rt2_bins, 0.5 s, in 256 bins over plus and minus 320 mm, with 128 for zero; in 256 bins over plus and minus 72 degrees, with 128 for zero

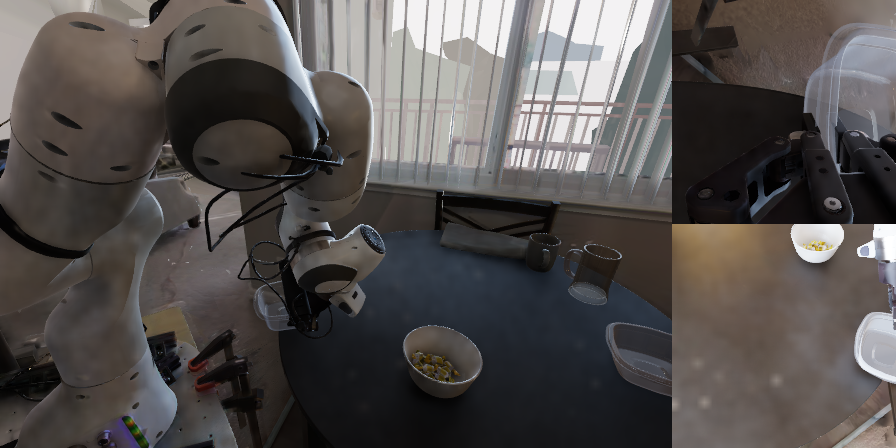R 353 111 57, -29 53 -79, 25 84 47, 12. Camera 75 -506 624, 50 76 -42, 83 -56 -1

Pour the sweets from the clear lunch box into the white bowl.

0 128 133 125 128 128 128 254
